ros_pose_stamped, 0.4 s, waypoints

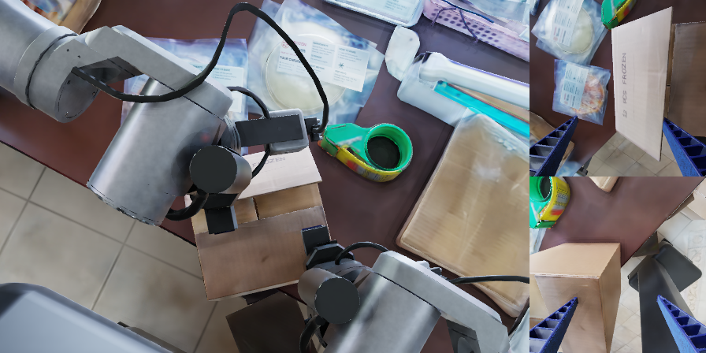R 235 -145 205, 12 9 -99, -77 -61 -15, 103. L 323 33 258, 21 -6 -98, -79 -60 -13, 103. Camera 192 -89 1004, 18 9 -98, 44 -90 0
right_pose: {position: {x: 0.2348, y: -0.1449, z: 0.2048}, orientation: {x: -0.898, y: 0.434, z: -0.034, w: 0.068}}
right_gripper: {position: 0.1034}
left_pose: {position: {x: 0.3230, y: 0.0326, z: 0.2577}, orientation: {x: -0.888, y: 0.447, z: -0.106, w: 0.021}}
left_gripper: {position: 0.1034}

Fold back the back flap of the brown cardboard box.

right_pose: {position: {x: 0.2328, y: -0.1467, z: 0.2030}, orientation: {x: -0.897, y: 0.436, z: -0.032, w: 0.063}}
left_pose: {position: {x: 0.3881, y: 0.0821, z: 0.2611}, orientation: {x: -0.896, y: 0.433, z: -0.057, w: -0.078}}
